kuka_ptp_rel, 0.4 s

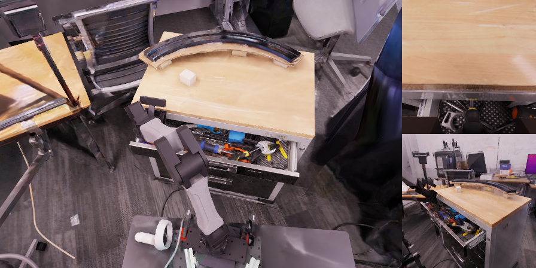R joints 48 118 80 -15 33 35, 375 313 -79, 74 2 -67, 2 -100 0, 26. Camera -200 5 854, 53 12 -84, 22 -97 0

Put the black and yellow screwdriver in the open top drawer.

PTP_REL {A1 -0.13, A2 -0.02, A3 0.06, A4 -0.23, A5 -0.28, A6 0.05}
GRIP(0.0)
